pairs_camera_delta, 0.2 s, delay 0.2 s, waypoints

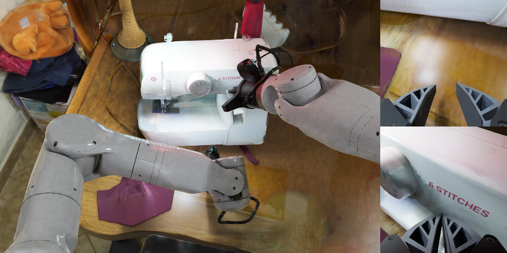R 101 -81 928, -44 -12 89, 80 -52 32, 0. L 52 142 1021, -10 11 99, 98 -15 12, 36. Camera 1005, 1 -50 -87

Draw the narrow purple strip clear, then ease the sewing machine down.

R: position x=+2 y=-3 z=+1 rotation rx=+0.4 ry=+0.4 rz=+0.2 | L: position x=+108 y=-34 z=+22 rotation rx=+3.7 ry=-6.7 rz=-11.0 grip=-1
